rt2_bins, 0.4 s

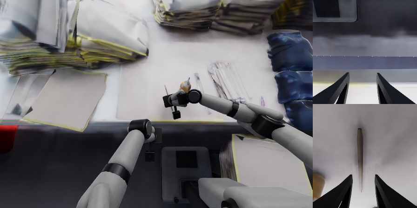R 457 215 26, 36 11 -93, -28 96 0, 33. L 221 322 90, -2 0 -100, 0 100 0, 40. Camera 162 297 754, 35 0 -94, 1 -100 0

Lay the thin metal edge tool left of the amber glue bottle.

0 99 114 173 129 125 102 158 128 128 128 128 128 128 143
